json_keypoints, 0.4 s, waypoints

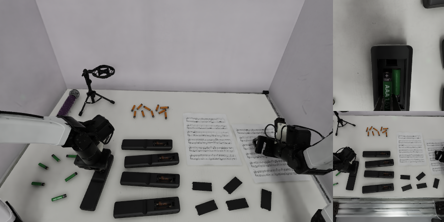R 378 -401 32, 81 5 -58, 5 99 16, 94. L 251 240 36, 25 -1 -97, -11 -99 -2, 9. Camera -176 7 670, 76 0 -65, 1 -100 2
{"right": {"points": [280.7, -406.7, 101.3, 375.4, -456.8, 22.8, 381.2, -344.8, 40.6]}, "left": {"points": [221.9, 240.8, 152.8, 249.7, 225.6, 36.1, 253.0, 254.4, 36.7]}}

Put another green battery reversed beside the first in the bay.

{"right": {"points": [280.8, -406.7, 101.5, 375.6, -456.7, 23.2, 381.4, -344.7, 41.0]}, "left": {"points": [225.5, 240.0, 153.6, 256.2, 229.8, 37.7, 258.5, 249.7, 38.2]}}
